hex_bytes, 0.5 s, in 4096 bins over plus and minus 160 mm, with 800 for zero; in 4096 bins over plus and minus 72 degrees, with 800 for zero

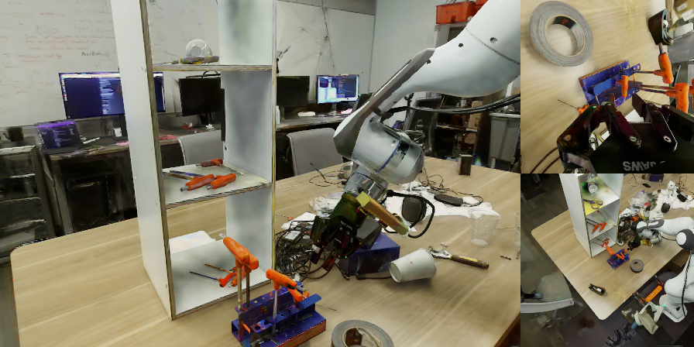R 139 419 674, -52 81 -29, -78 -58 -22, 31. Camera 596, 0 29 96, 100 1 0

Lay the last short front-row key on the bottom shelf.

80A80882A7FE808804973
